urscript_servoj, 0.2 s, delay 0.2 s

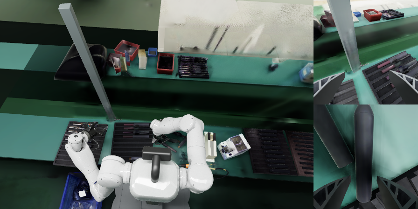R joints -2 -90 -52 -76 -63 -39 8, 374 7 22, 0 0 -100, -87 49 0, 45. L joints 103 -74 -140 -112 15 37 -82, 363 412 235, 76 -31 -57, -37 -93 1, 90. Camera -154 2 1423, 52 2 -85, 7 -100 2
servoj([-0.0318, -1.5711, -0.9155, -1.3296, -1.0919, -0.6788, 0.1344]) # right
rq_move(127) # right
servoj([1.7945, -1.2884, -2.4520, -1.9593, 0.2604, 0.6393, -1.4267]) # left
rq_move(0) # left

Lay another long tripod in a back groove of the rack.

servoj([-0.0387, -1.5971, -0.9419, -1.3001, -1.0907, -0.6745, 0.1060]) # right
rq_move(254) # right
